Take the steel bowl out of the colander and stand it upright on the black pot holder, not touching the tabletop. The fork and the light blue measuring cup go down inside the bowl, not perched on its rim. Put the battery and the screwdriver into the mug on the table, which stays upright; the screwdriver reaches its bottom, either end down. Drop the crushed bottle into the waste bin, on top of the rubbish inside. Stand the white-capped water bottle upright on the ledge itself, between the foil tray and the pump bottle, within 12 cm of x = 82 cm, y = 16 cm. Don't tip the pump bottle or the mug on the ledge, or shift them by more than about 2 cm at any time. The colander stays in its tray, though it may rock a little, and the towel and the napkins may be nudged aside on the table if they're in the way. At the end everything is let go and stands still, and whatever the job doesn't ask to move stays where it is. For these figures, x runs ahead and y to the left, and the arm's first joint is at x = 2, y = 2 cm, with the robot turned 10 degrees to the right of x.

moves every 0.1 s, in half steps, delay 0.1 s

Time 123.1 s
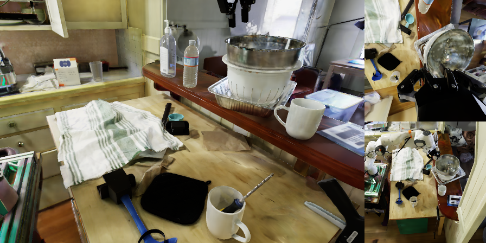C526 R545507421522596515581473552046e422475367

R502564496507500492495
R493582492507500492500
R484576488507500492500
R477566488504500495500
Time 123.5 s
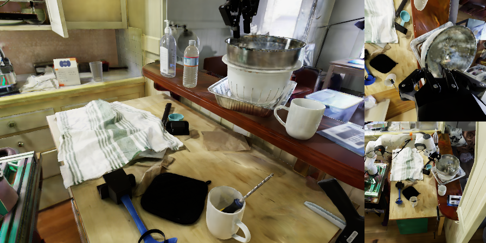C526 R549516422526595518580468551039e421474366

R476552491
R478544494
R486546499
R492550502
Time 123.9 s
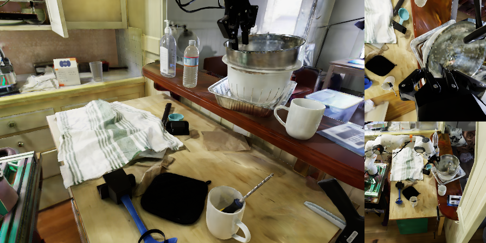C526 R548523422527594520580466550039e419472365

R492540502
R492526502
R492516502
R492512502
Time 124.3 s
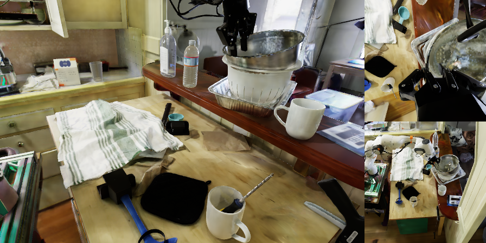C526 R548527422527594519580467550039e418472365

R492512502501498497460
R492512502501498497460
R491510501501498497464
R491508501499500498473
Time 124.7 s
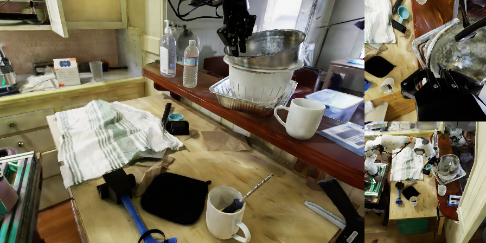C526 R548528422528594520580466550022e418472365

R491504501500500500482
R493500500500500500491
R493480500
R492460498
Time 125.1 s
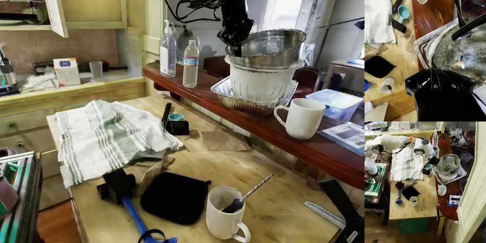C526 R548529422528594520580466550000e417471364

R487424494
R481392488
R473370481
R468362477
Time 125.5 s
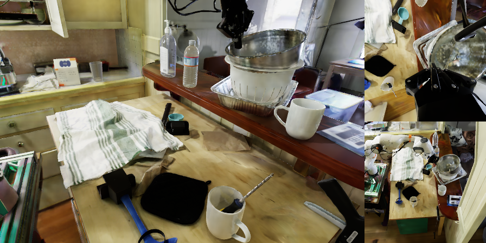C526 R547521422530593520579464550000e415470364

R469382474
R472406472
R484442477
R493470483
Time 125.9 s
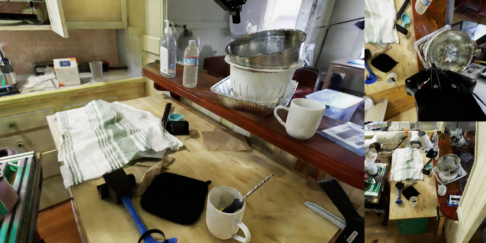C526 R542504419530593521578463550000e412468363

R497486488
R499492491
R501492490
R501490490
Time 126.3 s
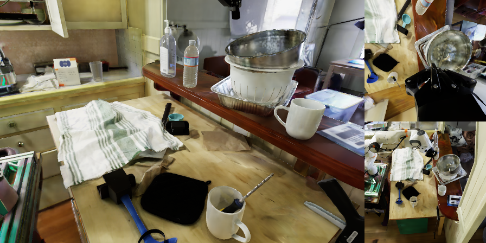C526 R541503419530593520579464550000e412468363

R502490492
R507490496
R507492500
R506496503
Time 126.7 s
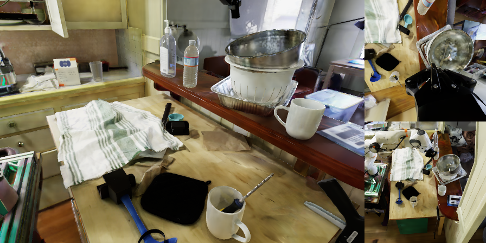C526 R541502417528594520580466550000e412468363

R504498502
hold
hold
hold
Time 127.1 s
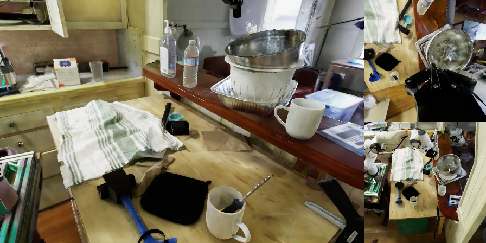C526 R542501417528594520580466550000e414469363

hold
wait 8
R509506495498488497514
R522512490497476490506
R536518482495466487510
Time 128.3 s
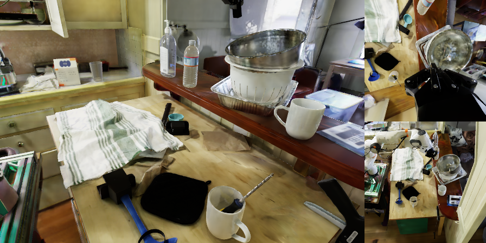C526 R542501417528594520578466553007e414469363

R549524476495460484500
R559528475496456481512
R565530476496454481507
R567530479495452480511
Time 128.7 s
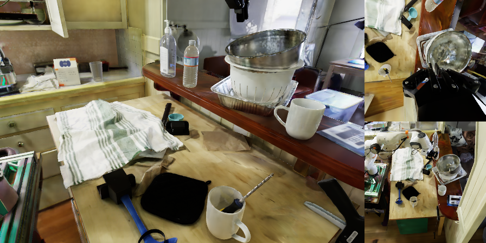C526 R546504414529593523563464568018e415470362

R566528482495452480506
R567526484497452479512
R569522483497452479507
R571520482497452479512
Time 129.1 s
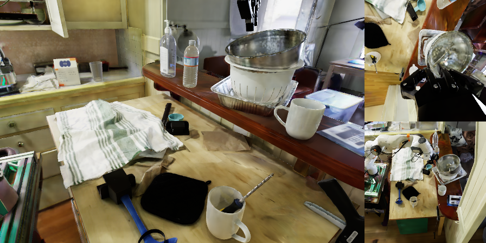C526 R552508410529592527541462583031e419472360

R575520482497454479507
R576522483497454479516
R574522487497456479510
R563518493499466482508
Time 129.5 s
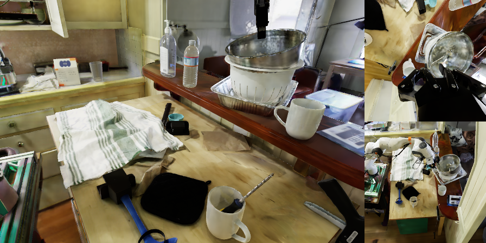C526 R559512407529590532517463591048e424475359

R556516497500474484500
R549514501502480487500
R545514502502484487500
R540510502503490489500
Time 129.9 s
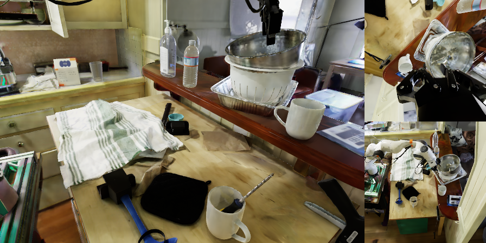C526 R563515406528589535502464593052e428479358

R536510502502496492500
R534512503503498494500
R534514506503500494500
R534516506503500494500
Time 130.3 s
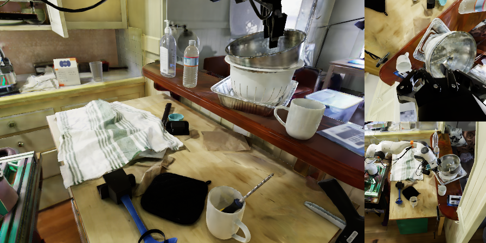C526 R565517407528589536498464593052e430480358

R533512504503502494500
R529506502503502494500
R528502500501502495500
R525500499501502495500
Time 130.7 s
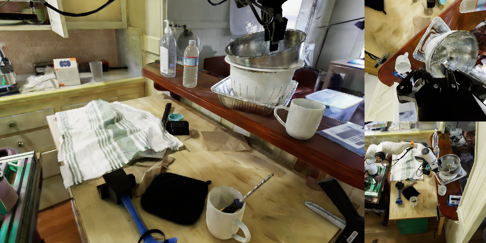C526 R566519407528589536498463593052e431481358

R525500499501502495500
R523502500501502495500
R521502500
R516502500
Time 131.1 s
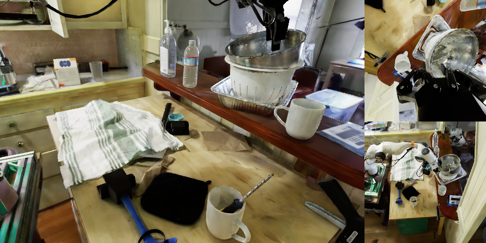C526 R567519407529588536497463593052e432482358

R509500499
R503498498
hold
R498500497
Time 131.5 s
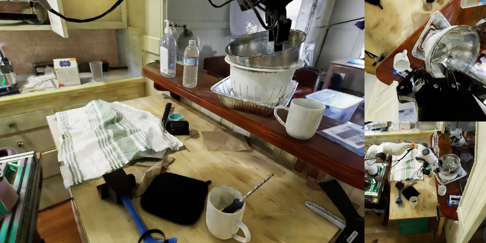C526 R569519408531588537497462592052e433483358

R498500497
R498502497
R498502497
hold
hold
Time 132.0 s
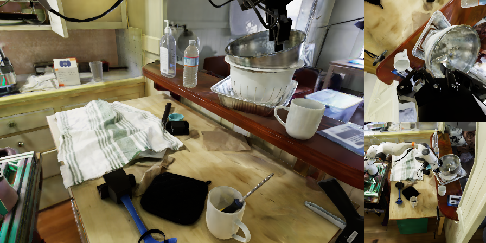C526 R569519407531588537497462593052e433483358

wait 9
R500510504
R504520507498498501500
R508530509
R514534513497496499500
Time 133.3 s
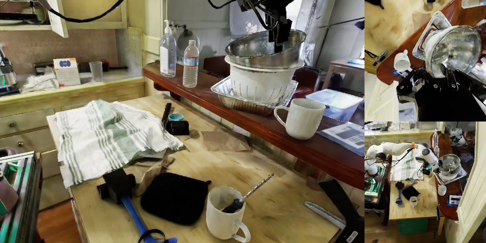C526 R569520408530588536497463593052e433483358

R518538515
R522538517
R523536519
R521534520
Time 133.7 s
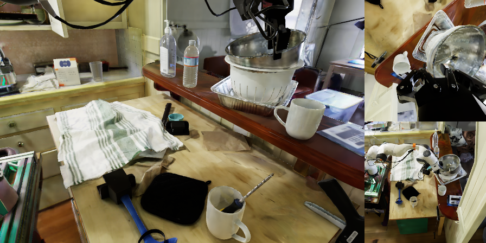C526 R570525409529589536497463593052e435485359

R517522518
R514512513
R512504509498496497460
R511500507498498497460
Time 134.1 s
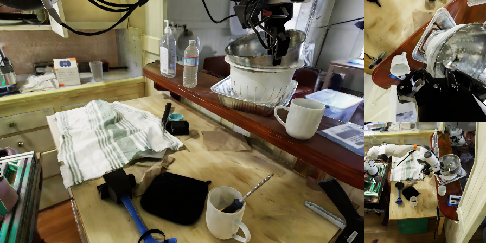C526 R571529410529589536497463593050e436486359

R510500508498498497460
R510500508498498497460
R509500504499498498469
R509500499499500498478
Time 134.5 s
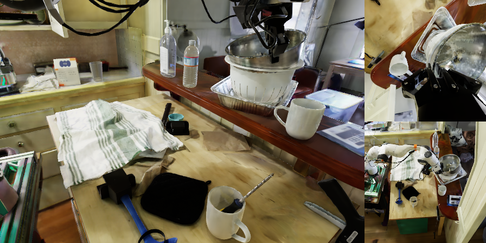C526 R572529411529589536496464593017e436487360

R507500496500500500487
R502500496500500500492
R498488497500500500492
R495478496501500502492
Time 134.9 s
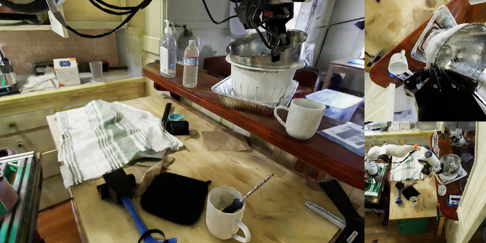C526 R573529411530588535495465593007e437488360

R491466496
R488454495
R486446496
R486442496
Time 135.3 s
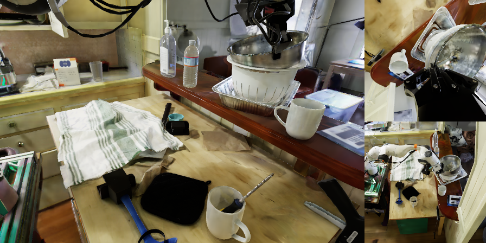C526 R573526411530589535494465593007e437488360

R486440499
R485440502
R488452503
R490466503
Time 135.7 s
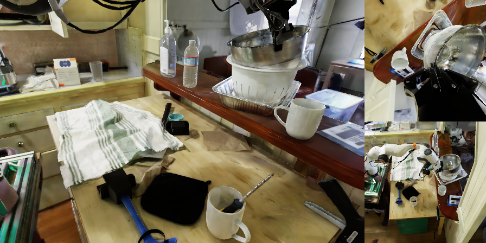C526 R572520410530589535493465594007e437488360

R491478505
R491484505
R491484505
R491482505
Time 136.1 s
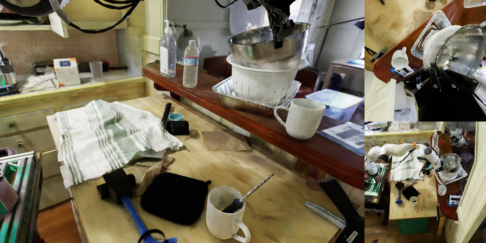C526 R572519410530589535493465594007e437489360

R493484504
R495490503
R497496502
hold
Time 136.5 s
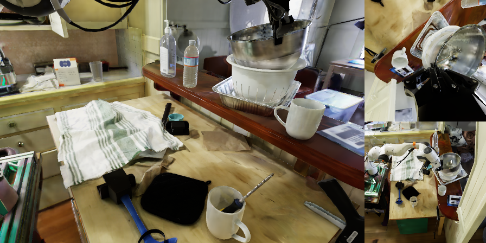C526 R571517410530589535495465593007e437489361

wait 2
R489484497
R480468493
R467450487
R457434481
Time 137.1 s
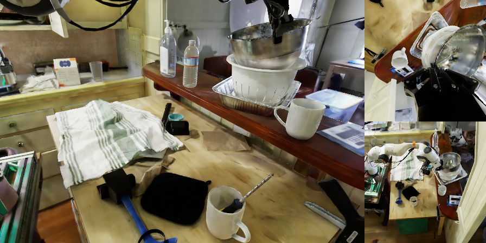C526 R571515410530589535495464593007e437488360

R445430470501504502492
R436434461502508503492
R425448451501512506492
R414460444502514508492
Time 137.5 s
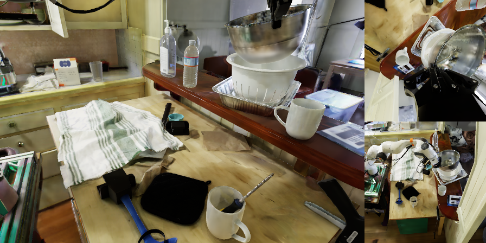C526 R566505407532588535497465593007e432483359

R406476439503516510492
R401488433503518510492
R399500430505520509492
R399508427504520507492
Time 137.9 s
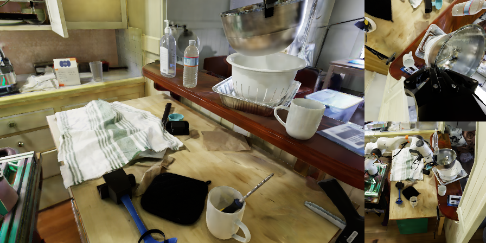C526 R556499400530589533505464593007e422473356

R401514426505522504492
R404516427505522504492
R405518428506524503492
R405520428505524501492
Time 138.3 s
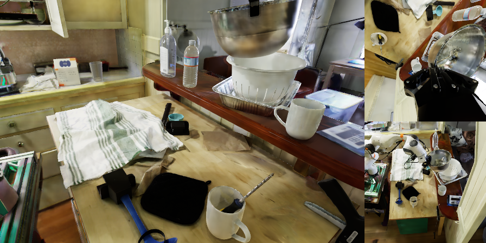C526 R544499390528591531515464592007e408465353

R408524429505524501492
R407530432505524501492
R409536435507524500492
R413542438507524500492
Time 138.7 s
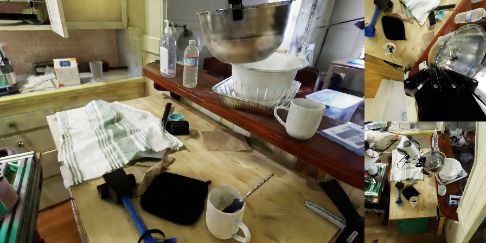C526 R532502381528592528526464590007e395460352

R414548439506524499492
R416550440506524499492
R418554443506524499492
R419556445506524499492
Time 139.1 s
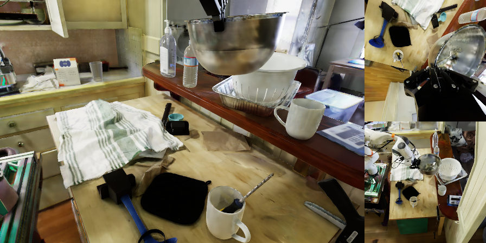C526 R522508374527592527536465586007e384458352

R422560446506522499492
R423562448507522496492
R427566450507522496492
R428566452507522496492
